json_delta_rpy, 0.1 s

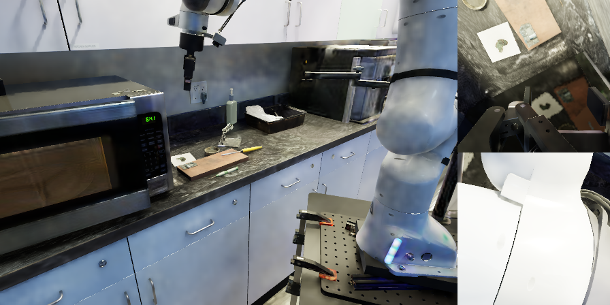R 618 -203 339, 17 4 -99, -40 92 -3, 62. Camera 232 610 496, 26 -87 -41, -96 -28 -1

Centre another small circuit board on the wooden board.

{"arm": {"position": {"x": 6.0, "y": -5.5, "z": -24.9}, "rotation": {"roll": -0.7, "pitch": 0.8, "yaw": 6.6}, "grip": 0.70}}
